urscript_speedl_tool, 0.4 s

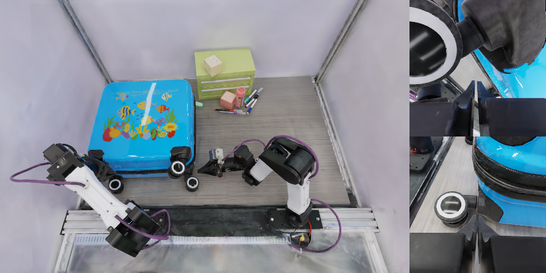R -52 882 340, -99 9 -7, -8 -7 99, 0. L -373 761 294, -6 90 43, 42 -37 83, 0. Camera 951, -3 87 50, 100 4 0

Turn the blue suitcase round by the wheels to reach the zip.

speedl(in_tool([0.004, 0.000, 0.015, 0.06, -0.01, -0.01]), a=5) # right
rq_move(255) # right
speedl(in_tool([-0.002, -0.001, 0.001, 0.00, 0.00, 0.00]), a=5) # left
rq_move(255) # left
